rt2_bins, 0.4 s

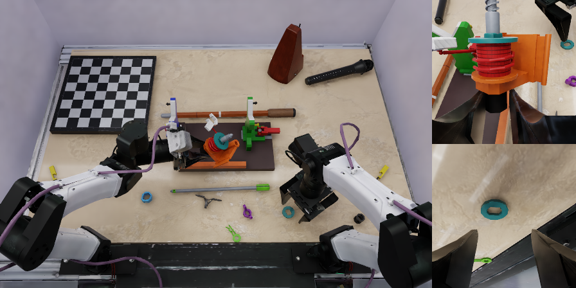R 123 -219 46, -4 -3 -100, -81 -58 5, 62. L 252 21 158, 22 -97 -13, -97 -19 -17, 25. Camera -165 -13 957, 48 1 -88, 0 -100 -1

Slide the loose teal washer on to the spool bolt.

0 129 129 115 129 127 137 74 128 128 128 128 128 128 217
